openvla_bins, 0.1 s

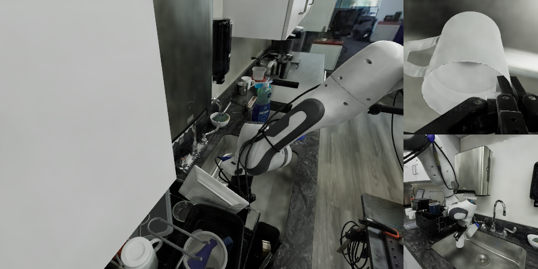R 123 288 763, -17 95 27, 95 23 -20, 5. Camera 667, -2 -81 -59

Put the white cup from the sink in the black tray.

130 112 115 128 129 129 0
